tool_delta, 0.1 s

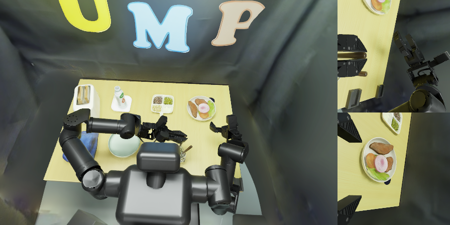R 335 1122 650, -17 57 81, 98 0 20, 108. L 106 1078 508, 88 48 5, 13 -13 -98, 14. Camera 1266, 1 85 53, 100 -1 0

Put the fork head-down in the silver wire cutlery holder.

L497499500500500500518
